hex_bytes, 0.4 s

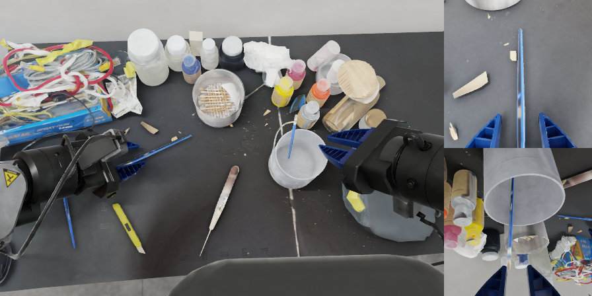R 168 693 175, -48 79 37, -70 -9 -71, 17. L -166 855 189, 64 70 32, 44 0 -90, 31. Camera 885, 0 97 23, 100 0 0

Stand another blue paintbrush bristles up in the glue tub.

7E180279481A86A7F8D548007F481B7E17E9805B5E
